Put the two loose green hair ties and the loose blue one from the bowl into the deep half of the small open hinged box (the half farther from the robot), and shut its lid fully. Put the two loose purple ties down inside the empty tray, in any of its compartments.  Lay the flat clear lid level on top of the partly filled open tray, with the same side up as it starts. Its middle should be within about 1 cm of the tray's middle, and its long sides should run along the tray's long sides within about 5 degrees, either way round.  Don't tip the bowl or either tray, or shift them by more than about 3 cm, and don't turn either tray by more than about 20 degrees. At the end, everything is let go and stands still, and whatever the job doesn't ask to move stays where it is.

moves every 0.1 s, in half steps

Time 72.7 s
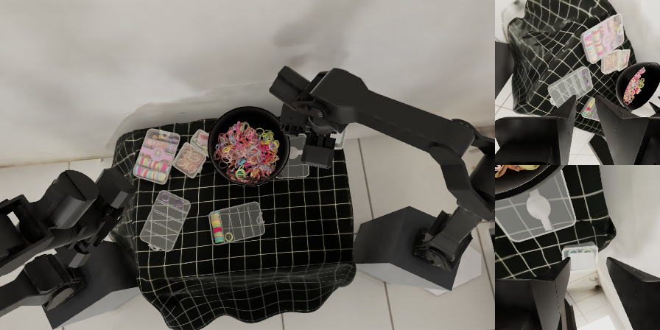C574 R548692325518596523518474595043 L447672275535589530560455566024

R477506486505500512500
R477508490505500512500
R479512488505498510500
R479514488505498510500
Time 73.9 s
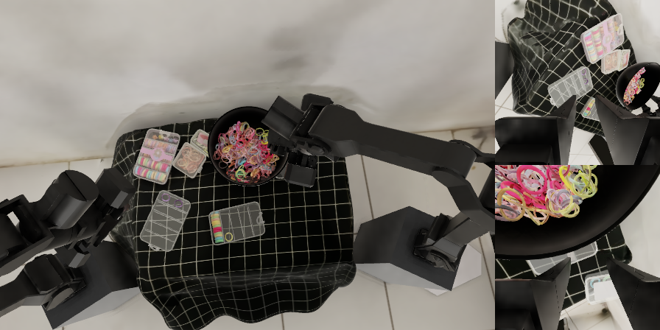C574 R537698319500595532522469593043 L447672275535589530560455566024

R487508493503500506500
R489508493503500506500
R491508493502500504500
R492506495502498504500
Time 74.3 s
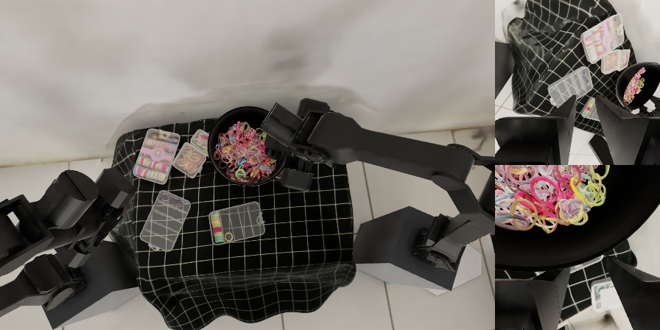C574 R535699317497594533523468592043 L447672275535589530560455566024

R494508497502500504500
R492506497503500506500
R494508497
R494506497502500504500
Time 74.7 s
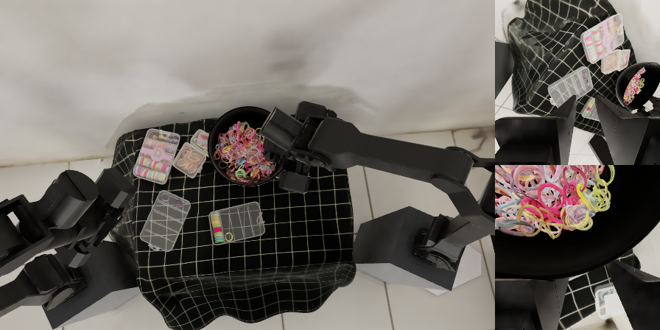C574 R533700317494594535524468592043 L447672275535589530560455566024

R494506497
R494506497502500504500
R496504498
R498508498
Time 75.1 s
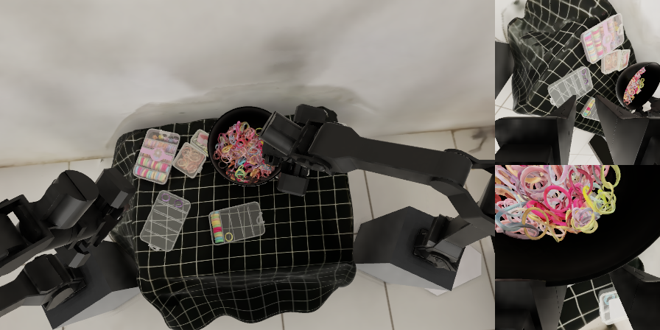C574 R532701316492593536524467591043 L447672275535589530560455566024

R496508498
R496508498
R498508498
R498508498
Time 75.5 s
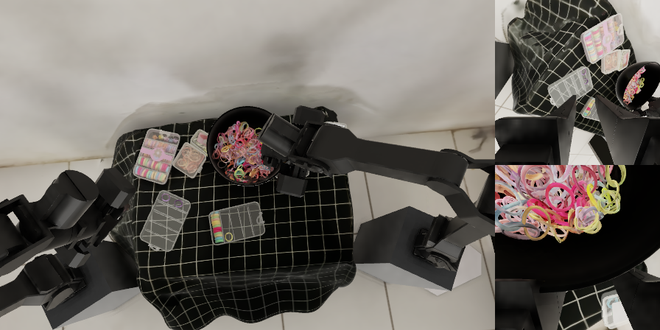C574 R531703316492593536524467591043 L447672275535589530560455566024

R500506498
hold
hold
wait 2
R502502496
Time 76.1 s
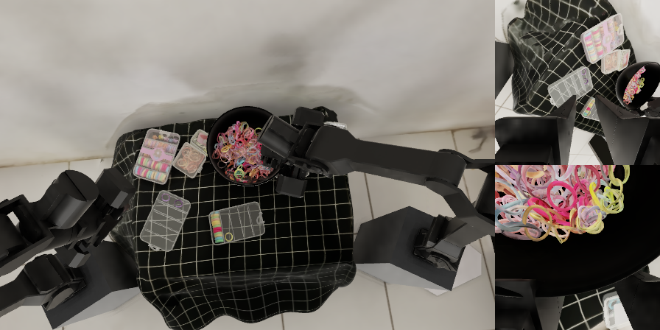C574 R532703316492593536524467591043 L447672275535589530560455566024

R501504492
R501504490
R501500492
R503502490
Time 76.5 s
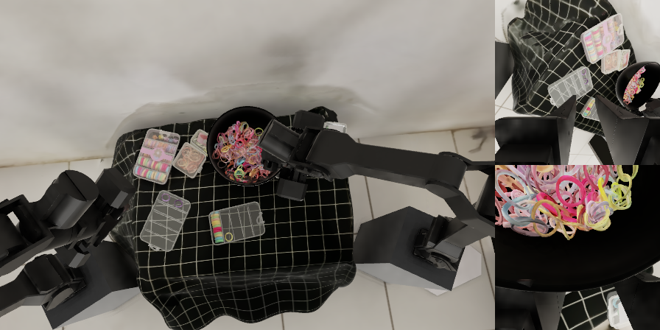C574 R532704314492593536524467591043 L447672275535589530560455566024

R501502494
R501502494
R499502492
R501502492
